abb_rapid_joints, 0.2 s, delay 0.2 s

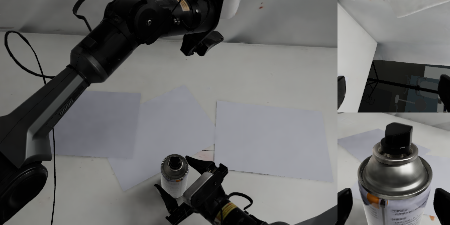R joints 53 109 -22 0 -65 0, 253 2 91, 62 73 -29, 76 -64 0, 88. L joints -34 118 -121 -24 35 -62, 481 -72 351, 63 -66 -40, 24 -33 91, 99. Camera 15 -8 725, 53 6 -85, 10 -99 0
T_ROB_R: MoveAbsJ [52.7,108.6,-21.6,0.1,-65.1,0.0], vmax, fine, tool0;
T_ROB_R: g_MoveTo 87.9;
T_ROB_L: MoveAbsJ [-33.7,117.6,-121.3,-23.9,34.6,-62.4], vmax, fine, tool0;
T_ROB_L: g_MoveTo 98.9;

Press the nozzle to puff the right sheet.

T_ROB_R: MoveAbsJ [52.3,93.9,-14.0,-0.3,-55.9,0.1], vmax, fine, tool0;
T_ROB_R: g_MoveTo 94.8;
T_ROB_L: g_MoveTo 99.8;
